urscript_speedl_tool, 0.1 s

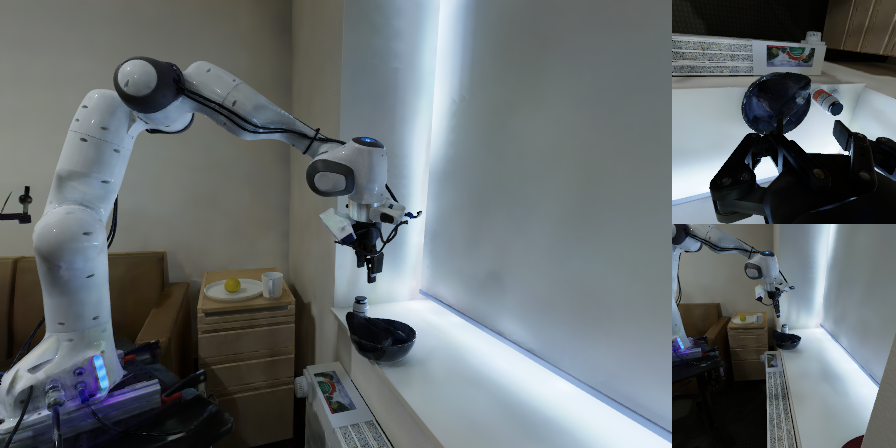R 83 243 839, 4 94 34, -33 -31 89, 64. Camera 484, 0 14 99, 100 -2 0

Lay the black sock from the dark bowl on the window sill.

speedl(in_tool([-0.121, -0.103, 0.184, -0.18, -0.09, 0.43]), a=5)
rq_move(77)
